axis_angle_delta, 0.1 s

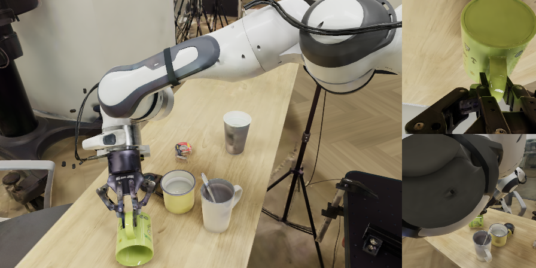R 642 29 104, -34 59 -74, -86 -50 0, 18. Camera 346 368 663, 27 -76 -59, -94 -34 0

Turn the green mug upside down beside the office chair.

position: -0.1 0.5 0.0; rotation: 0.33 0.93 -0.16 0.7; gripper: 0.0
